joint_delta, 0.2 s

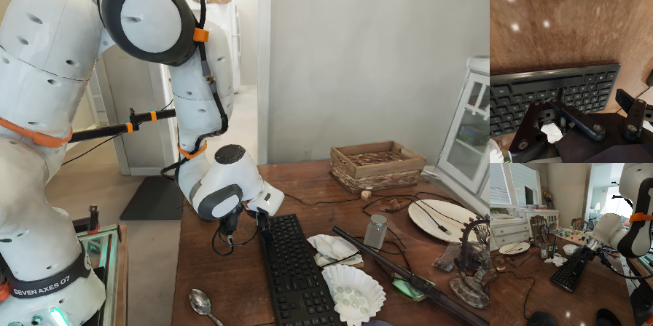R joints -8 33 14 -146 -9 203 24, 511 116 46, 39 22 -90, 16 94 30, 85. Camera 232 -491 617, 29 84 -46, 94 -33 -2

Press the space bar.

R498515494495487521482499
